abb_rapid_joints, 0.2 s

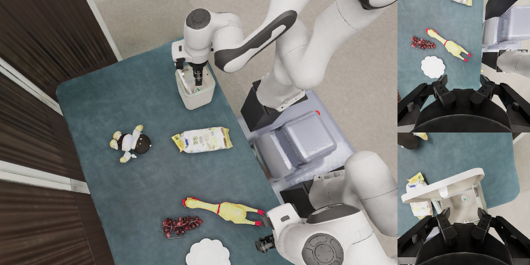R joints -8 -27 -17 -163 -12 136 -42, 318 -388 178, 0 -1 -100, -31 -95 0, 72. L joints 0 -40 0 -155 0 113 44, 326 247 290, -2 1 -100, -100 0 2, 85. Camera 517 83 1141, -11 -25 -96, -92 38 1
T_ROB_R: MoveAbsJ [-8.1,-27.1,-17.1,-162.9,-11.6,136.5,-41.8], vmax, fine, tool0;
T_ROB_R: g_MoveTo 72.1;
T_ROB_L: MoveAbsJ [-0.5,-40.1,-0.2,-154.5,0.3,113.3,44.1], vmax, fine, tool0;
T_ROB_L: g_MoveTo 85.0;

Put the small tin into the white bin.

T_ROB_R: MoveAbsJ [-8.5,-32.3,-16.1,-161.7,-11.5,130.1,-41.2], vmax, fine, tool0;
T_ROB_R: g_MoveTo 84.7;
